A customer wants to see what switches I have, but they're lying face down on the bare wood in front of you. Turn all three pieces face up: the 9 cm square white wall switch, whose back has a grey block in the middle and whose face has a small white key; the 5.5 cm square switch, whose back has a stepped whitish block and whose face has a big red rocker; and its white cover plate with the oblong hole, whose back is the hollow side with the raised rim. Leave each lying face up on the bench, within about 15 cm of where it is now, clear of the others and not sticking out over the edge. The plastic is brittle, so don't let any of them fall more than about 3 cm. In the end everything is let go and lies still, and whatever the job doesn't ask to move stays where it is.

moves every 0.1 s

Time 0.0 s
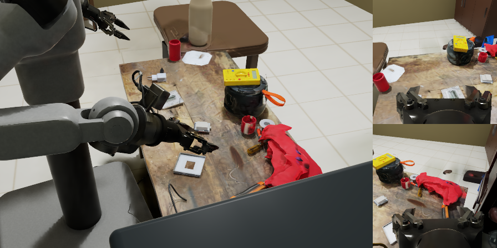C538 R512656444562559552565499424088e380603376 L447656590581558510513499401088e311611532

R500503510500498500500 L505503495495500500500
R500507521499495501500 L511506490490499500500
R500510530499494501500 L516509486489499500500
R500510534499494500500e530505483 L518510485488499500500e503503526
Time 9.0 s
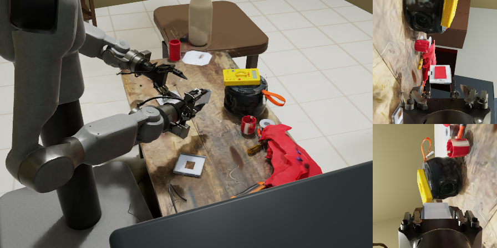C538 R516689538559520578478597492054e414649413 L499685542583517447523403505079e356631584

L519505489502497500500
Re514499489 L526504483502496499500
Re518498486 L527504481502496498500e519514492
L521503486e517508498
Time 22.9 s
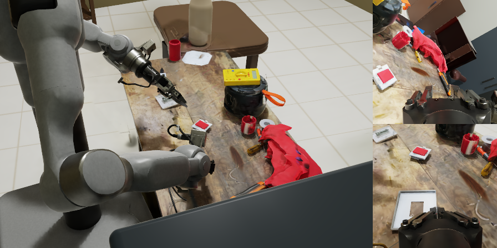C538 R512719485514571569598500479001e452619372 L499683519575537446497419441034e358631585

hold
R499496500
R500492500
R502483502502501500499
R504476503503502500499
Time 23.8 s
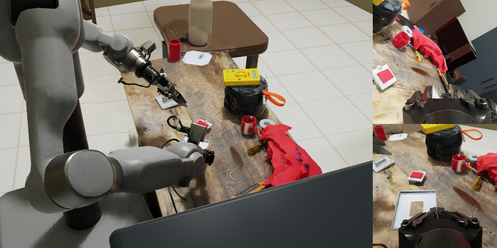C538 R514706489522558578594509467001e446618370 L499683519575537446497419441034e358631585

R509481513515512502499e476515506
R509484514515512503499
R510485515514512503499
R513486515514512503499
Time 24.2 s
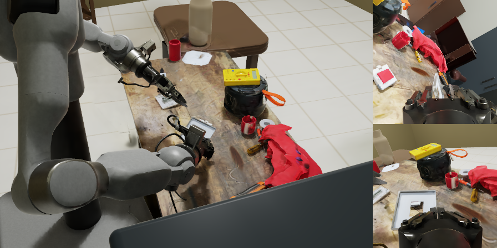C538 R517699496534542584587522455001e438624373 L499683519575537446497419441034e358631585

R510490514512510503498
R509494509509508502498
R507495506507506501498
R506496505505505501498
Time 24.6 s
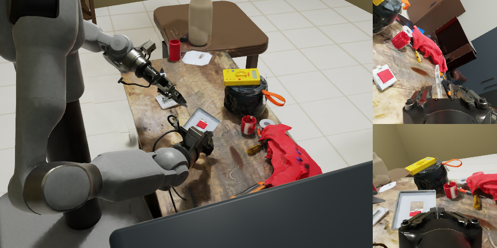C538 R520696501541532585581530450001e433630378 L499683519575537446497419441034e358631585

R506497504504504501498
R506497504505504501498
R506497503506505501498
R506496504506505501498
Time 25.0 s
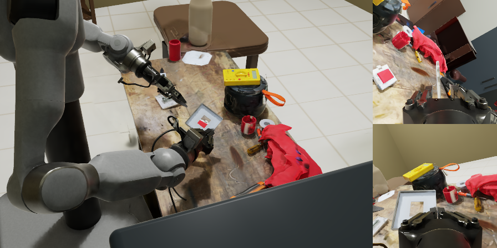C538 R521695503546526585577535447001e431633381 L499683519575537446497419441034e358631585

R505497503505505501498
R503498501503503500498e492505506
R502500499
R503500498
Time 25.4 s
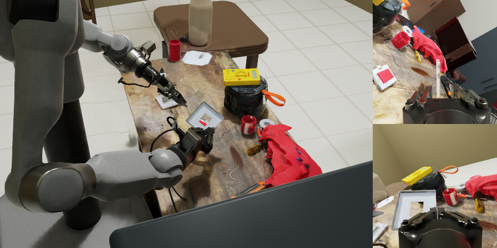C538 R521695504548524584576538446002e429635383 L499683519575537446497419441034e358631585

R502499498
R502498499
R502498499
hold
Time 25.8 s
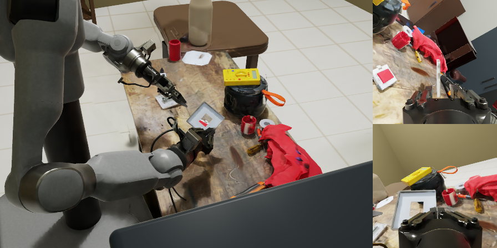C538 R522695503548524584576537446002e429635383 L499683519575537446497419441034e359632585

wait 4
L507503494500501499500
L514506488500502497500
L518510484500503497500
L520512485501502498500
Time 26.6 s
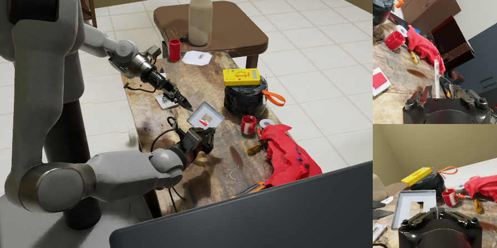C538 R522694503548523584576537446002e429635383 L503685515575535444493420441034e363635582

L516509489
L510506492
L504504497500500500466
L501502499500500500466
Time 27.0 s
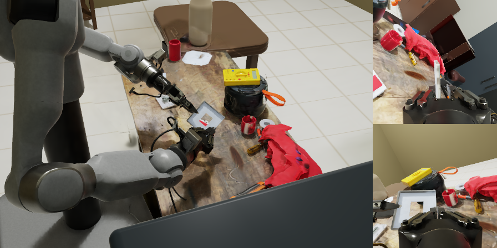C538 R522694503548523584576537446002e429635383 L508687511575534444492420440022e368639580

L500502500500500500478
R500502499 L499498497499501500492
R500502499 L499498497499501500492
R500502499 L499498497499501500492
R501502499499500501516 L499498497
R501502499499500501516 L499498498
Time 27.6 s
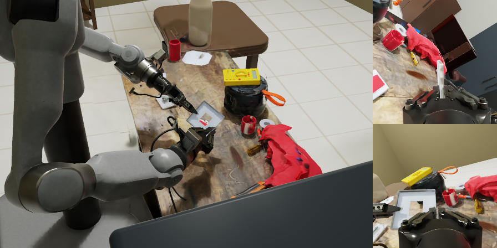C538 R522694503549524584575537446008e429634383 L508688512575535444492420440008e368639580

R501501500500500500513 L500498498
R498500502 L500498498
R497500503 L500498498
R497500503 L500499498
R497500502 L500499498
R495490494 L500499498
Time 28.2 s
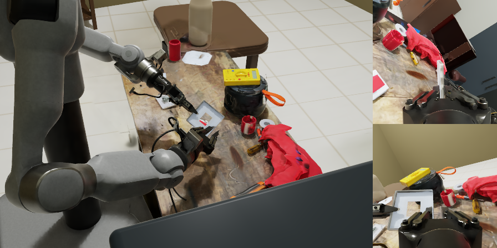C538 R523694502549524584575537446016e429634383 L508688512575535444492420440008e368638580

R492480486 L500499498
R492473480
R493470478 L501504506
R495473480 L501505507
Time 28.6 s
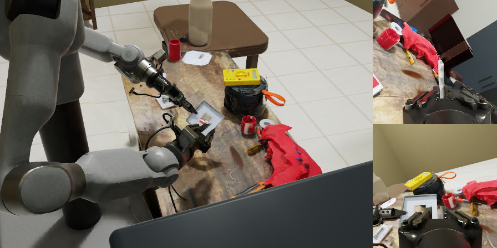C538 R519685494548524584575538446017e426625374 L508686510575533442491419441008e368638580

R495476481 L500504505514505491493
R495478483 L500503504524510483493
R495481485 L499501500522510483493
R497485490 L499501499515507488493
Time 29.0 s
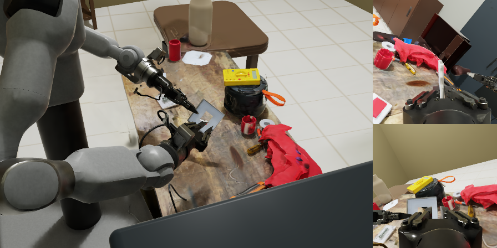C538 R517678488548524584575538446017e424617367 L509687511575534444469443424008e370636584

R498487491e493491494 L498502499516508489493
R498488492e493492495 L499502500519509487493
R499491493 L499500500516508488493e502497504
R499492495 L499500499513506491493e500499501
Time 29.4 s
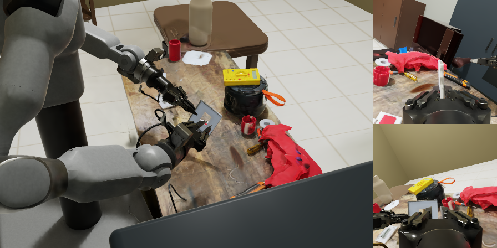C538 R515675485548524584575538446017e422614365 L508687511575535443452469418008e372634587

R500492495 L500501501511505492493
R500493496 L500499499509504493493
R500493496 L499501501518508487493
R500493496 L499501500527513479493
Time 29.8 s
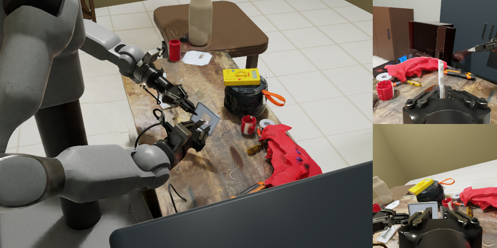C538 R515674483548524584575538446017e422612364 L508687511575535443443491419008e372633588

R500493496 L499500500525512481493
R501494498 L499502500530514478493
R502496499 L499501500538517472493
R502497500 L499500500540518470493e505495507
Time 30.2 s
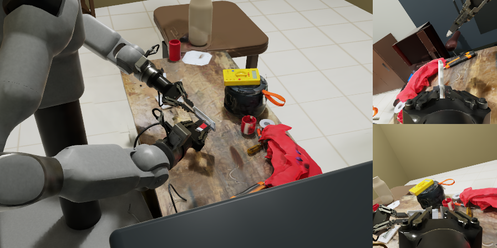C538 R514673482548524584575538446017e421611364 L508687511575535444436558450008e377629594

R502497500 L498500498539519470493e504496505
R502497500 L499500499539519470493
R502497500 L500501501540519470493
R502497499 L500501501522510483493
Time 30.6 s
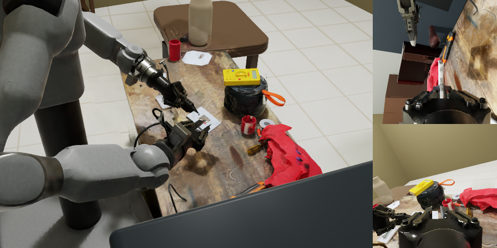C538 R515672482548524584575538446017e421611363 L508687511575534443463592507007e379627596

R501498500 L499501500505502496493
L499502500
hold
hold
L498510489503500502493
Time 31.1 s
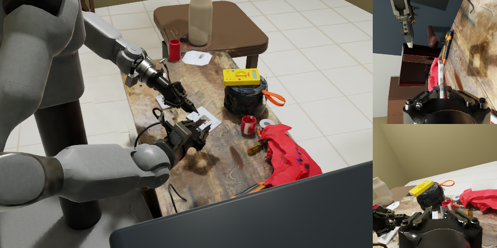C538 R515672482548524584575538446017e421611363 L508687511575534444464593509008e380626597

L496519477505501503493
L496512476503502502493
L496515478504501502493
L497522477505501502493
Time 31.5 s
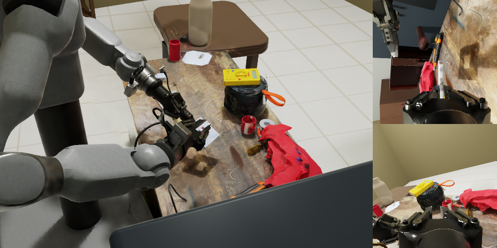C538 R515672482548524584575538446017e421611363 L507695502573542446461590518008e383631593

L495524469505502503493
L495528475507501504493
L496528477507502504493
L498520485505501502493
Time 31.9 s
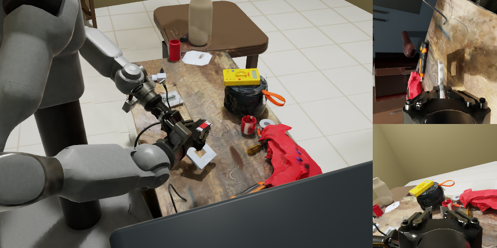C538 R515672482548524584575538446017e421611363 L505705493570550448457587526008e387636587

L500513493505501502493e504507491
L499513497506501503493
L501506497503500501514
L502500498500500500509
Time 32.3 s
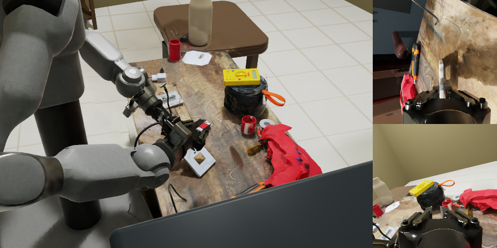C538 R515672482548524584575538446017e421611363 L505710491568555451455584532012e389638584

L499502500500500500513
L497504502500500500507
L495510504500500500505
L493515505
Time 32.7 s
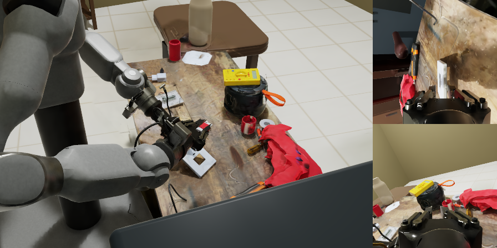C538 R515672482548524584575538446017e421611363 L505711492568554451456584532022e389638584

L494517505
L495515503
L496511502
L497508499
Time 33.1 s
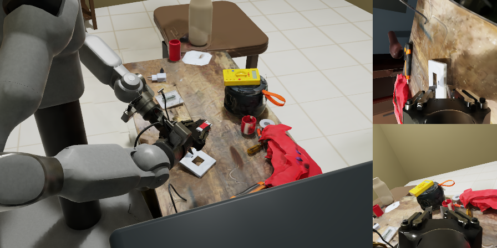C538 R515672482548524584575538446017e421611363 L503716494568555452456584532022e388638584

L496504501
L494502502
L491500505
L491499505
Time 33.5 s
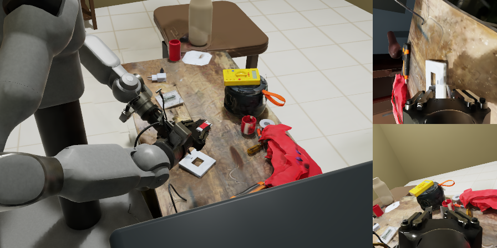C538 R515672482548524584575538446017e421611363 L501717495568555452455584532022e386638585

L493499503
L492494504
L490488505
L494492504
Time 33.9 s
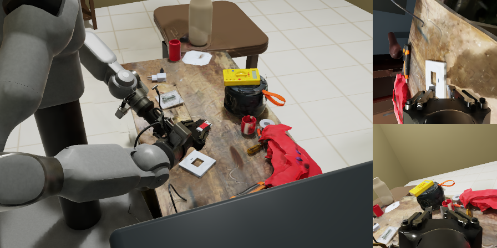C538 R515672482548524584575538446017e421611363 L498715497568555451455583532022e383636587

L499496501
hold
hold
L495486504
L490472507
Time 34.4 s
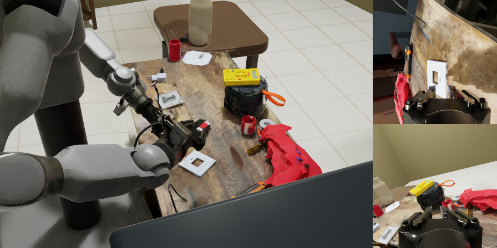C538 R515672482548524584575538446017e421611363 L496711498568555452455583532022e382634589

L491470506
L491469505
L490467507
L492470506
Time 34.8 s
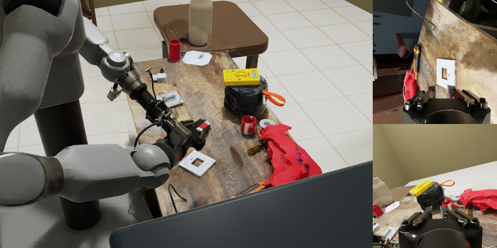C538 R515672482548524584575538446017e421611364 L492699501568555451455583532022e377627595

R498501505500500501500 L494484516497498503508
R496501511500499503500 L494496530495496507508
R495500514500498504500 L495501539496496508505
R499499509 L498499524498498504500e489491505
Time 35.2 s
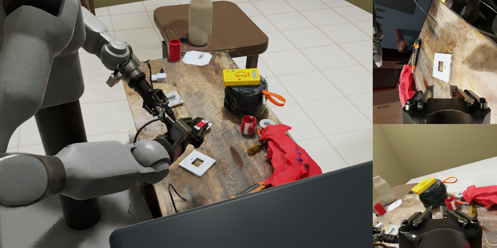C538 R513673485546526585575540447017e422612364 L489698511565558451447581525029e373621600

R496500514501499503500 L500499524498497504507e490492504
R493503522501499505500 L495501529495496508507
R491501528501498505500 L496502539496495508505
R495499517501499503500 L500501527498497504500
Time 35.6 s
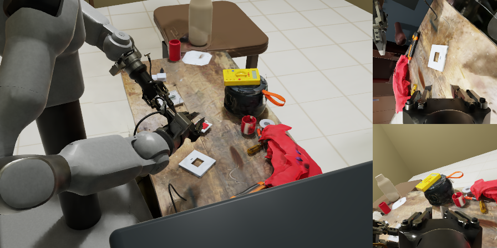C538 R510674494543528586573545449017e424616367 L487697523562561450438577518036e369616603

R495499517501499503500 L498501525498497505508
R493503523501498505500 L496501531496496507508
R491501528501498505500 L497502541496495508506
R496500516e498512509 L499502527498497505500
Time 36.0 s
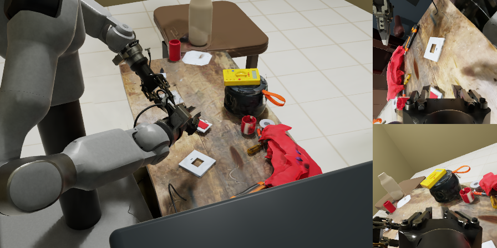C538 R507675502540530587571550450017e425621370 L486698534558564450430571510044e367610606

R494499517501499503506e498512510 L499502526498497505508
R494501522501498505506 L495502530496496507507e494492502
R491501528501498505500 L496503542497495508505e493491503
R496500517 L498502526498497505500
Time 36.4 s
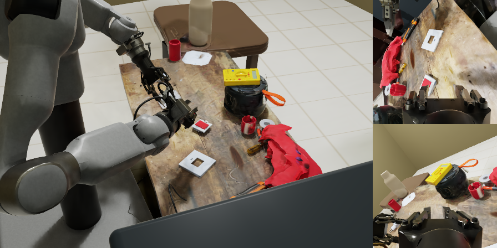C538 R504676511536532588569554452022e425627375 L484699545554567449424564503051e365607607

R494500517501498503500 L499503526498497505508
R493502522501498505500 L496503531495496507507
R491503527501498506500 L497504543496495508505
R495502516500499503500 L498503528499497505500
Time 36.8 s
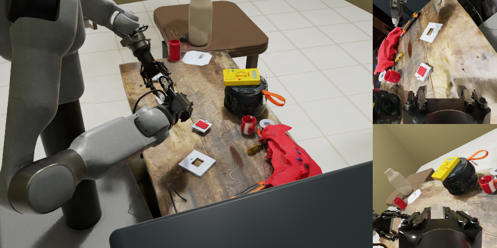C538 R501677519532533589567559454022e426632380 L482700556550569447418557496057e365604608

R496501516500499503500e499512513 L499502526498497505508
R493503522501498505500 L496503530495496508508
R493502525501498505500 L497504540496494508505
R493504523500498506505 L497505539496494509506
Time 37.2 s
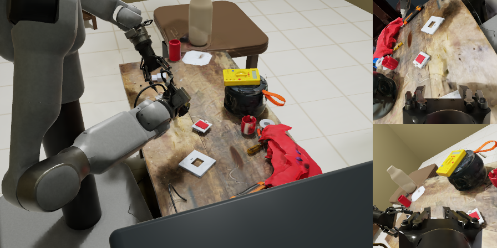C538 R498678528528535590564563456023e426637386 L479701567545570445412546487065e366603609

R492503526501498507505 L496506538495494511505
R495502519501499505500 L500504529496495507500e506507498
R495502516501498506500 L501504526496495507500e507510497
R494503517500498507500 L498506523494495509500
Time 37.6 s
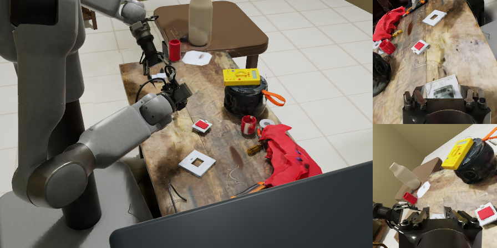C538 R495679535523536591559569458027e427641392 L478703577540572443408535480069e369605609

R497502515500499505500 L500504522496496507500
R496501512501498504500e516502503 L501504519496496507500
R497502509501498505500e520499499 L501505515495495507500
R498503508500498504500 L501506514496495507500
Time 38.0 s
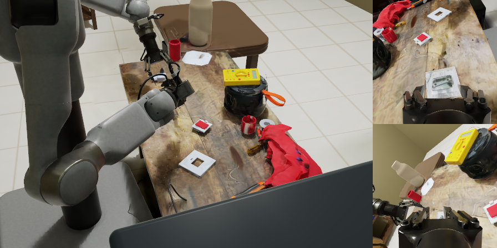C538 R493679541517536592555574460027e433643395 L477705585535572440407521471069e374608609

R499502506500499503500 L499505509498497505500
R499502505500499504505 L501504506497497505500
R499502505500499504505e517498498 L500505505496497506500
R500501505500499503500e521496496 L501505505496497506500
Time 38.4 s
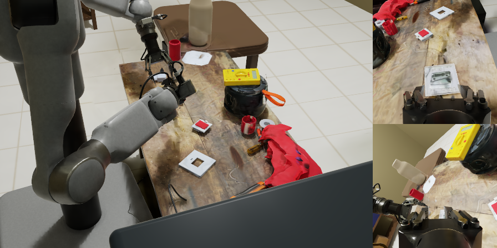C538 R492679543514537592551577461031e436643396 L477706588532571438407512466069e377610608

R499502504500498503500 L501505505497497506500
R500501503 L501504504498498504500
R500501502500499504500 L501503501497497505500
R499500503501498505500e518496497 L500504500495496508500
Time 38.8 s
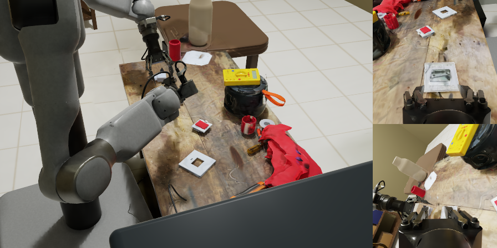C538 R491680544511537592548579462032e439643396 L477708589529571436407505463069e380611608

R503500501e517495496 L501503500497497505500
R502502499 L502502501
hold
hold
